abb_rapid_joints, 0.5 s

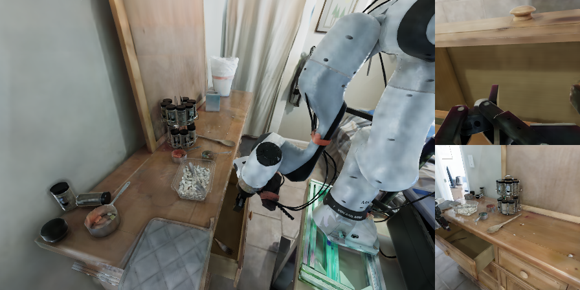R joints 3 4 16 -159 -66 158 75, 359 110 238, 22 -26 -94, -10 95 -29, 80. Camera 238 599 817, 37 -75 -55, -88 -47 6
MoveAbsJ [3.2,4.5,15.7,-158.7,-65.9,157.8,75.0], vmax, fine, tool0;
g_MoveTo 80.1;

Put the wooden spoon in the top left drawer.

MoveAbsJ [-1.8,-5.5,9.7,-161.1,-30.9,157.2,29.5], vmax, fine, tool0;
g_MoveTo 79.8;
